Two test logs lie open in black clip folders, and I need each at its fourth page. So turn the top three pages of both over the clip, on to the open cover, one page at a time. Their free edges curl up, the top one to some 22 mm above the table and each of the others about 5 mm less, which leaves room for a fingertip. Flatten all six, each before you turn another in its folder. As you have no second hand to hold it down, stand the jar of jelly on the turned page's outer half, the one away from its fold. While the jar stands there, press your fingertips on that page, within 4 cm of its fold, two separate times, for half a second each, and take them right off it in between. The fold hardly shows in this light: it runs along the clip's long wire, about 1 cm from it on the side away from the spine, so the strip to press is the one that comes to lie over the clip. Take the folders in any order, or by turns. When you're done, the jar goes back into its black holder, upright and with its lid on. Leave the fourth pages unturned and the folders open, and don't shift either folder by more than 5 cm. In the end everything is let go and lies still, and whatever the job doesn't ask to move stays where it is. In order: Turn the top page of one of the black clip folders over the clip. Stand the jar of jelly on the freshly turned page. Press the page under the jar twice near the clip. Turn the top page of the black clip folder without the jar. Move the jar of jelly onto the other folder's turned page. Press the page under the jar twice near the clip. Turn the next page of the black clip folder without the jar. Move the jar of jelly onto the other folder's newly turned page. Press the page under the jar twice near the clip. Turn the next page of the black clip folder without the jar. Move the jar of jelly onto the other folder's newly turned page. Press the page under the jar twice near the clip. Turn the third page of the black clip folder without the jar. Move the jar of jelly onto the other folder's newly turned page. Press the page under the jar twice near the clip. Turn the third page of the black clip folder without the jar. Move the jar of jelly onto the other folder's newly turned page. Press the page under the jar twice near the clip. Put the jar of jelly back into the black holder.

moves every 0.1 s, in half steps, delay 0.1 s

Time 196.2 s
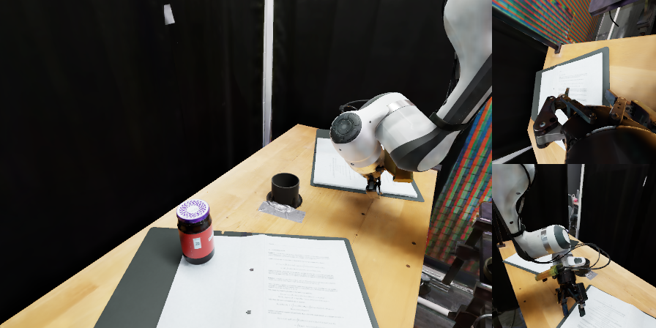C530 R603611417558567547481567429088e620470346

R501496496
R500494497
R501494498
R501494498
R501494498
R501494498
R501496498
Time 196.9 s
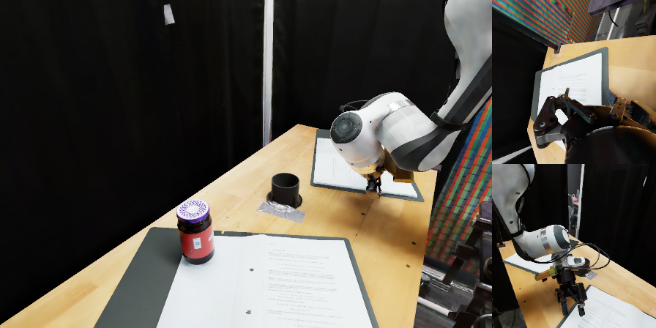C530 R602611416558567547481567428088e620469346

hold
hold
hold
hold
hold
R502502501
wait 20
R497500500500500500475
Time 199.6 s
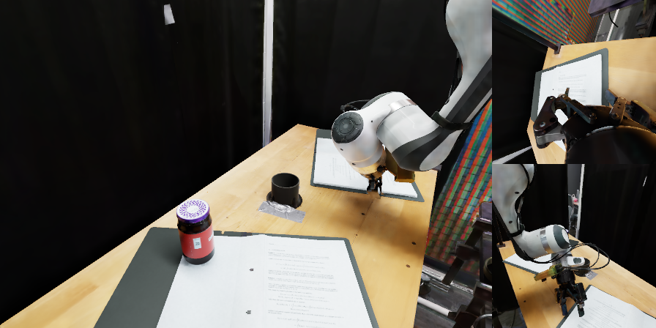C530 R603611416558567547481567428088e620469346

R497500500500500500475
R497500500500500500478
R497500500500500500487
hold
hold
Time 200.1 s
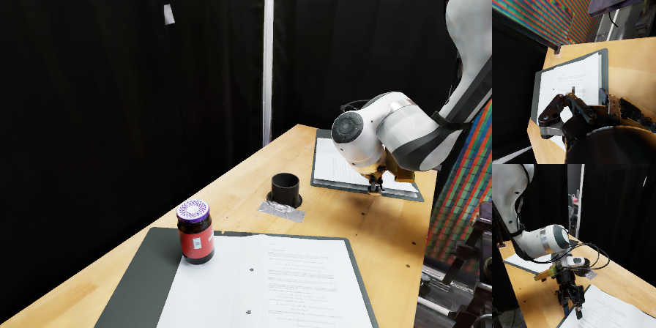C530 R603611416558567547481567428063e620469346

hold
hold
hold
hold
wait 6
R500500500500502500460
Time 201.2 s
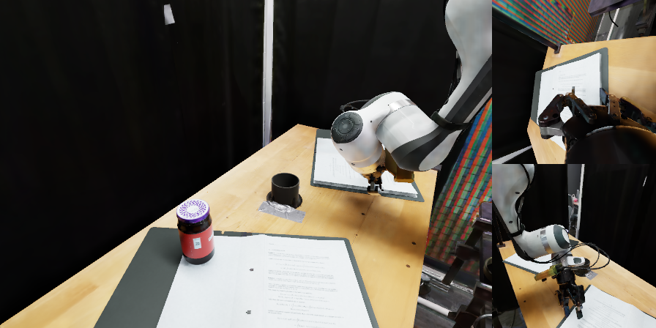C530 R603611416557567547481567428063e620469346

R500500500500502500460
R500500500500502500460
R503500500500502500460
R503500500500502500460
R503500500500502500469
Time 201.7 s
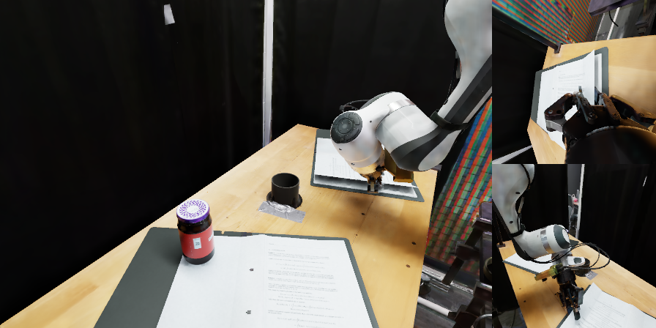C530 R602611416557567547481567428032e620469346

R503500500500502500478
R503500500500502500487
hold
R501502496
R501502496
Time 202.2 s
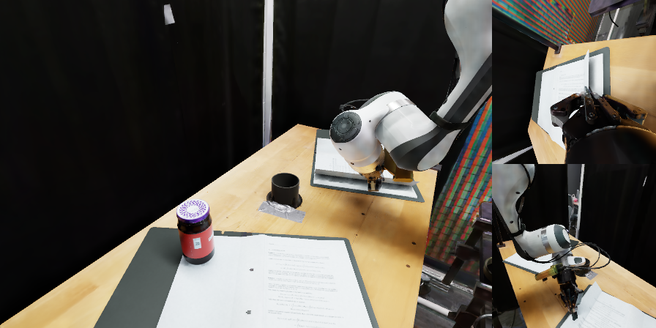C530 R603611417558567547480567429002e620469346

R501502496
R501502496
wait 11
R497488500496500502499
R495476503
R493460509492500504499
R490446515490498503499
R493436522489496504499
R495430526488496503499
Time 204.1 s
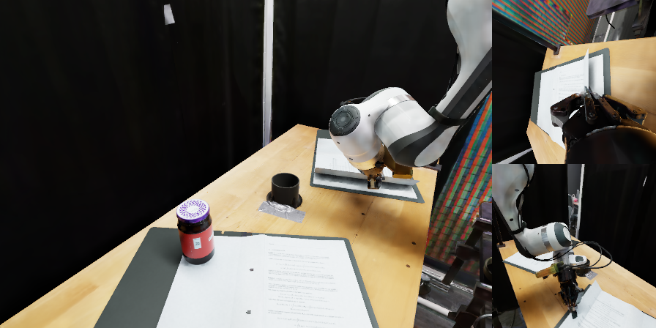C530 R602609416558569544478565427002e622468346

R500426533485494503499
R503424538482494504499
R507422543481494505499
R509420547478494506499
R511420551477494507499
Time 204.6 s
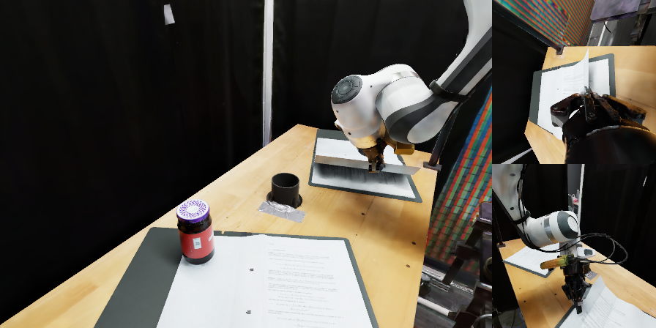C530 R602600420555575536475556421002e629463346

R509422553475494506499
R511422557475494506499
R510424561474494505499
R511426567474494505499
R513428574472494506499
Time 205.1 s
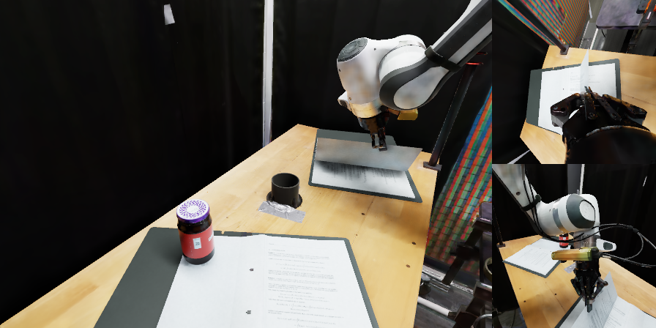C530 R604589428551583523473541413002e636459348

R514434582472494506499
R515438588469494507499
R517448595469494507499
R519460599469494507499
R520474604471494505499
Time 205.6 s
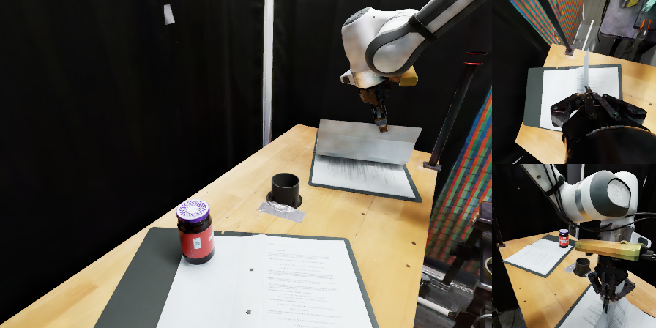C530 R608579440545589507471522407002e640460354

R520484607472494503499
R522494608473494502499
R521500610476494502499
R521510610479494501499
R521516610480494500499
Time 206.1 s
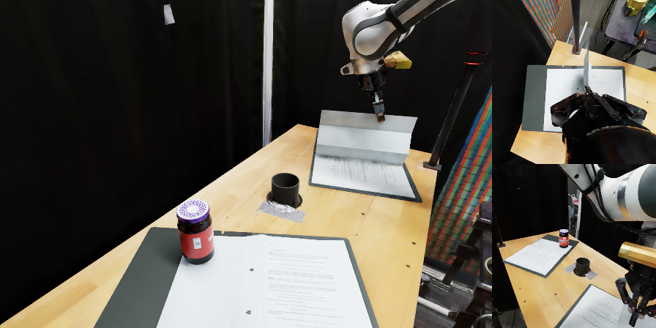C530 R613578456540591492470505405002e638468366

R518524603484494500499
R516526599488494499499
R512526585494494498524
R509524573497494498524
R506516563498494499540
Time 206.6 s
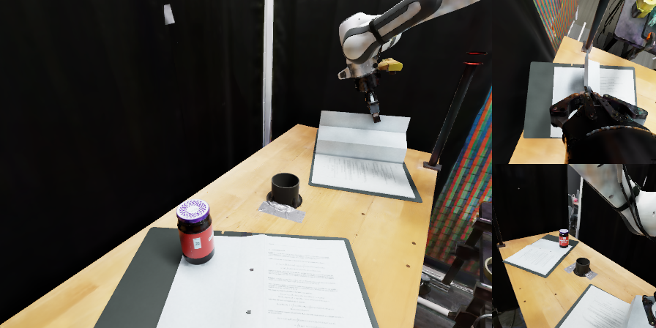C530 R616585470539591485471497404009e637482378

R507508556498496499537
R498476552498496499537
R489448550500496497529
R476426544501496498530
R465416539503496500521
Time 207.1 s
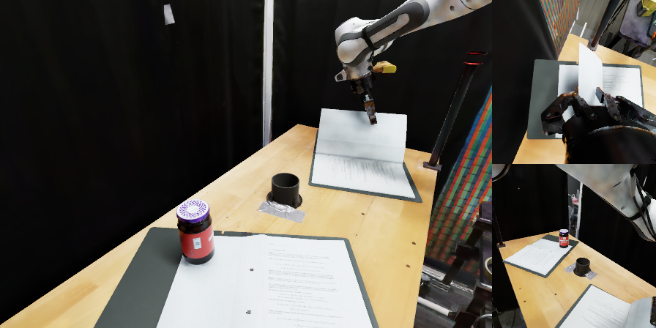C530 R616586476539591484471496404052e636490382

R451434510503498502515
R441454487505500504506
R445472472
R443478456504504501500
R443478446506506502500
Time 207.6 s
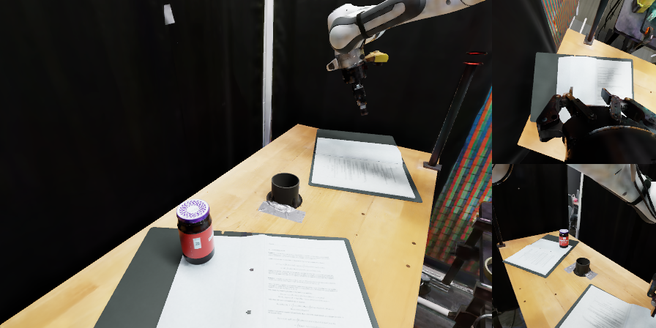C530 R606579476536592485472495404072e634492382

R447478441508508503500
R448476439509508505500
R447478438509506505500
R450478438509506505500
R450480438511506506500
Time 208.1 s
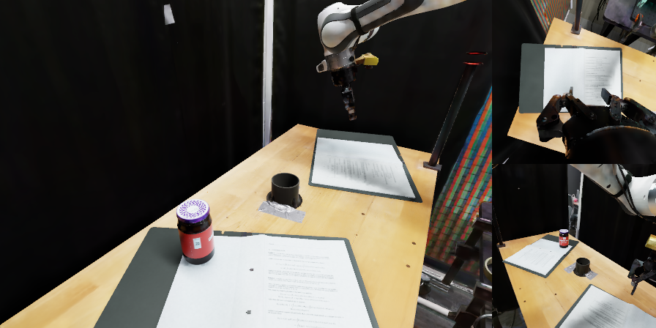C530 R591579463532593484468495405072e630486377

R450482438511508506500
R451482439511508506500
R451482439511508506517
R448482439511506506517
R450482443511506506514
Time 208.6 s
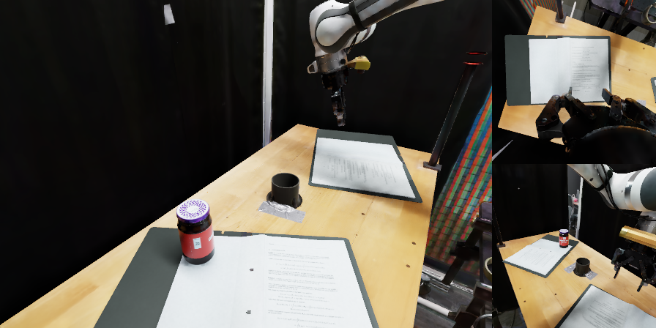C530 R578580451528595486465496407079e629480370

R449482442511506506505
R449482442511508506500
R451482446511508506500
R449484445511506506500
R448484444511506506500
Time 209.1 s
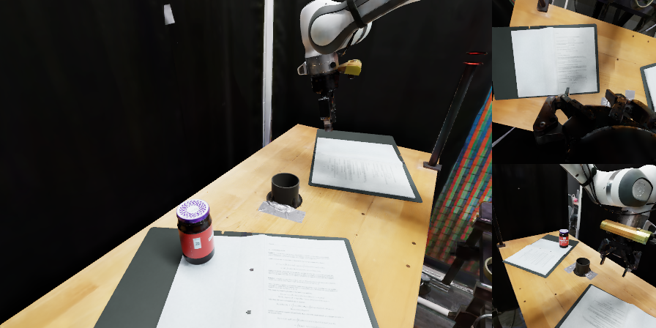C530 R565580438523596487461497408088e627476365

R448484447511506506500
R448484447511506506500
R445484447511508506500
R448484449509508507500
R447484448509506507500
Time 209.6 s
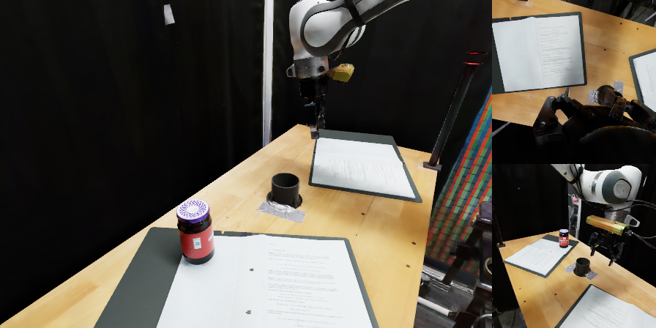C530 R552580426519597489458498409088e624474360

R444484448511506509500
R447484451512506507500
R445484450512506507500
R444486448511508506500
R445486450509508507500
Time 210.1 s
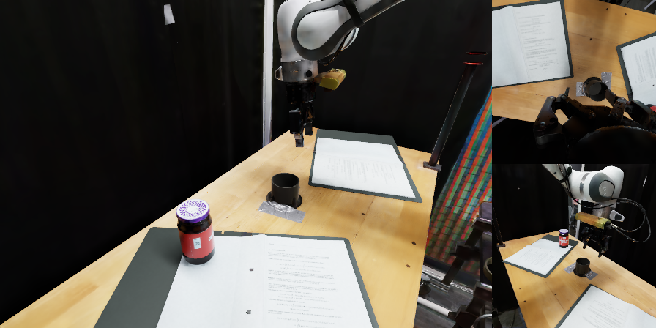C530 R539581414515599491455499411088e622473355

R443486450509506507500
R441486452509506507500
R442488454509506507500
R437490454511506509500
R435492454511508509500
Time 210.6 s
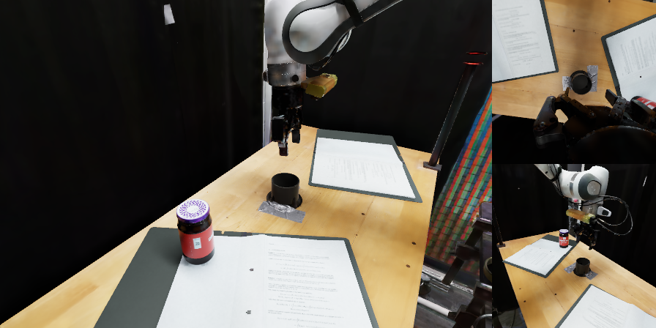C530 R527580401510599493451499413088e619473351

R435494457511506509500
R433496455509506507500
R429496457509506507500
R427496461509506507500e468520473
R423496462511506509500e465526473
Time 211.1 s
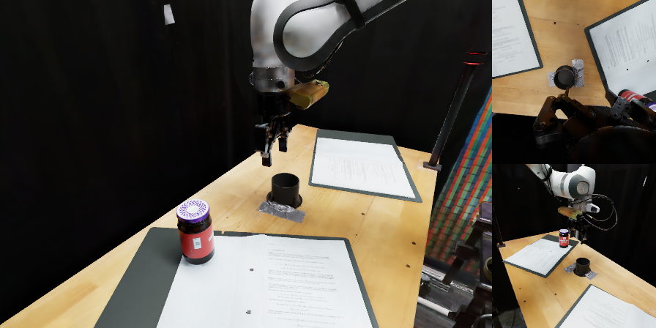C530 R516581388506600495448499415088e616474346

R418496462512506507500
R420496466512506507500
R417496466512508507500
R416496468514508508500
R418496472514506508500
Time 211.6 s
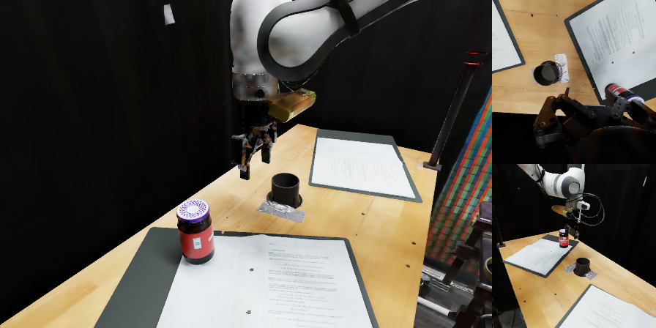C530 R503581375502600497445499417088e611478341

R417496470514506508500
R414496471514506508500
R415496472514506508500
R414496471515506510500
R415496472517504508500
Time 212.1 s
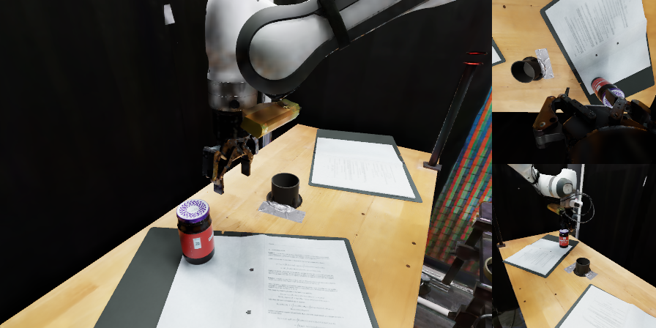C530 R490582363497600498441497419088e605484337

R422494477517504508500
R436494491516504505500
R444492500515504504500
R452492506516502502500
R458490508514502501500
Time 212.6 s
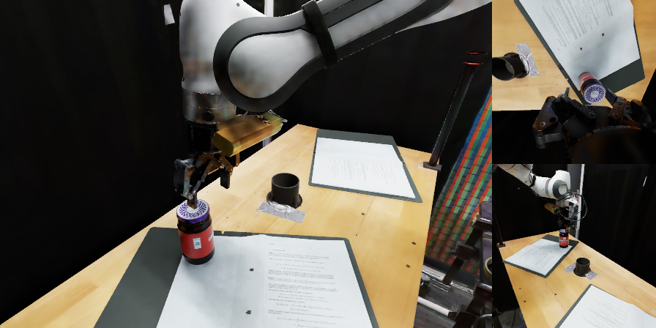C530 R479583354492600500439496421088e600491333

R465488509514502501500
R470488509514502501500
R474488510516500500500
R477488513516500500500
R477488513514500498500
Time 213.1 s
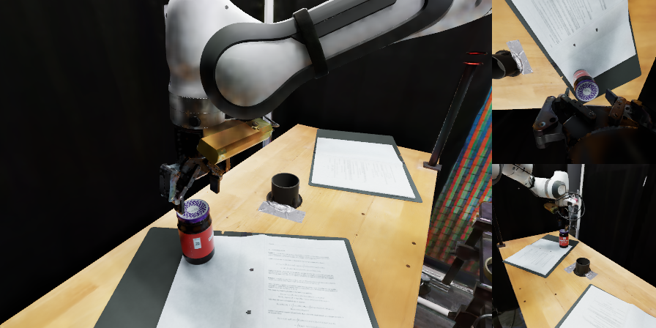C530 R475583351491600501438495422088e598497332

R477488513514502498500
R482488516513502500500
R485488519514500501500
R490488523514500498500
R492486524514500498500
